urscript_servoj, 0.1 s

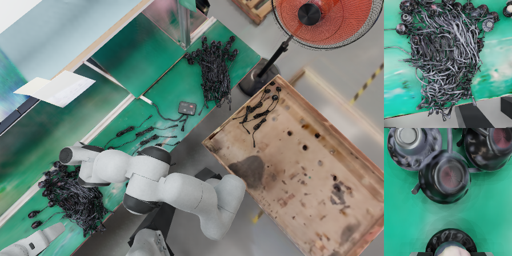R joints 26 49 13 -91 -15 139 -16, 549 185 170, 0 -1 -100, 95 30 0, 27. L joints 11 -37 18 -155 10 120 65, 307 397 452, 4 -3 -100, 0 -100 3, 78. Camera 226 -239 1246, 13 -10 -99, -59 -81 0
servoj([0.4540, 0.8626, 0.2266, -1.5945, -0.2687, 2.4260, -0.2871]) # right
rq_move(168) # right
servoj([0.1894, -0.6449, 0.3195, -2.7079, 0.1743, 2.1004, 1.1364]) # left
rq_move(0) # left

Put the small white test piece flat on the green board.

servoj([0.4510, 0.8476, 0.2302, -1.6050, -0.2644, 2.4123, -0.2873]) # right
rq_move(182) # right
